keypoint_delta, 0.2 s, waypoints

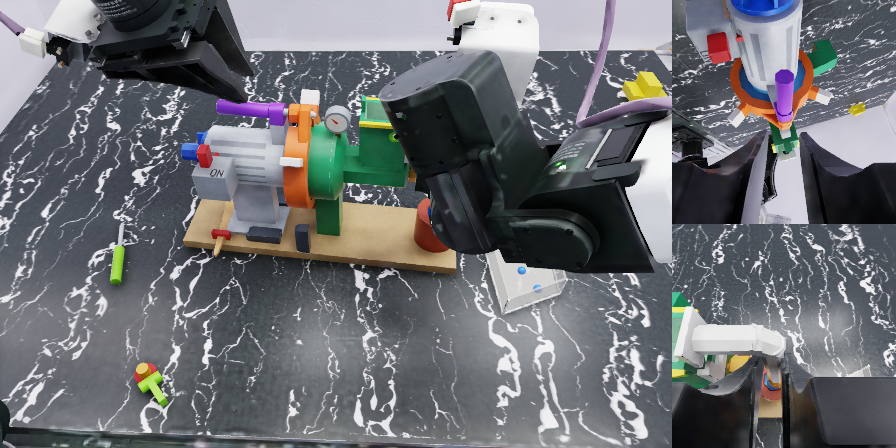R 111 324 394, 14 26 95, 99 -1 -14, 16. L -105 260 420, 28 94 20, 14 -25 96, 28. Camera 483, -1 74 67, 100 2 0

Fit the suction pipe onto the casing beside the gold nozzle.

R498506501515501498484502502 L500500500501499504500501496
